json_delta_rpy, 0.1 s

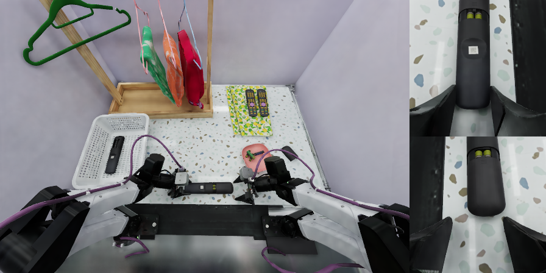R 134 -113 24, -4 89 -45, 99 -2 -14, 67. L 142 94 22, -3 -90 -44, -99 -3 13, 46. Camera 29 26 703, 47 0 -88, 1 -100 0

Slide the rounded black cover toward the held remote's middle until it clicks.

{"right": {"position": {"x": -0.4, "y": -3.1, "z": -2.3}, "rotation": {"roll": 0.5, "pitch": -0.1, "yaw": 0.2}, "grip": 0.75}, "left": {"grip": 0.00}}
